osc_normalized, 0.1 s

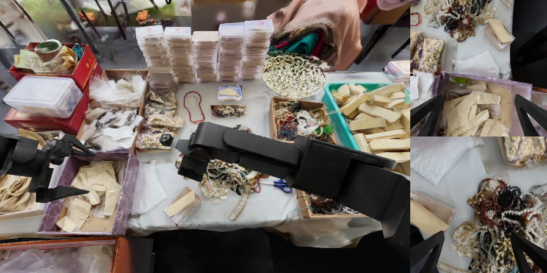R 425 70 126, 8 25 -97, 96 -28 1, 84. L 360 321 221, 9 -56 -82, -99 -15 0, 93. Base. Camera 213 25 648, 50 1 -87, 0 -100 -1

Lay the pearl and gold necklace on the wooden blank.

[0.047, -0.024, -0.001, 0.000, 0.003, -0.125, -0.70, 0.000, 0.000, 0.000, 0.000, 0.000, 0.000, -0.88, 0.000, 0.000, 0.000]
